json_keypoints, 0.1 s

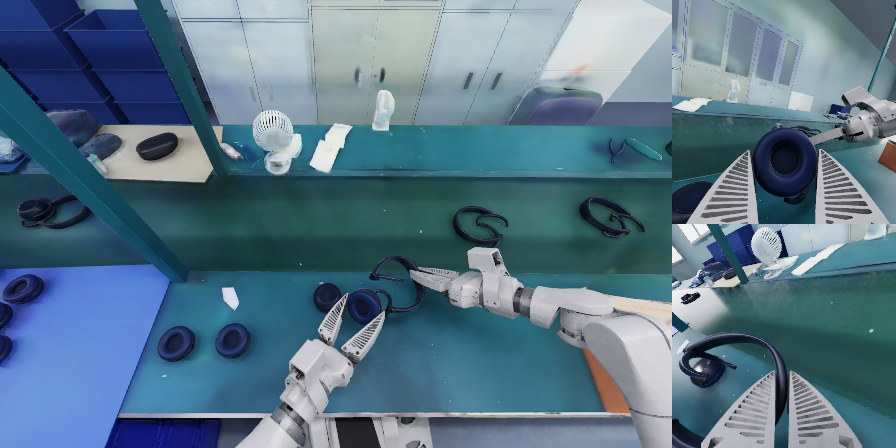R 341 -240 80, 64 48 -59, 33 -88 -35, 14. L 265 -62 133, 66 -74 -12, -70 -67 26, 83. Base. Camera 80 44 744, 57 -13 -81, -22 -98 0
{"right": {"points": [263.9, -297.5, 151.2, 335.3, -224.5, 85.9, 346.8, -254.6, 73.8]}, "left": {"points": [185.0, 26.6, 147.6, 228.7, -96.4, 146.2, 300.6, -27.4, 119.7]}, "base": [0.0, 0.0, 0.000]}

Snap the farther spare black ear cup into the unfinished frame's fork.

{"right": {"points": [263.9, -297.5, 151.3, 337.7, -230.6, 83.6, 344.5, -248.5, 76.4]}, "left": {"points": [184.1, 22.8, 146.5, 241.9, -86.9, 139.9, 285.7, -44.7, 123.7]}, "base": [-0.1, 0.0, 0.000]}
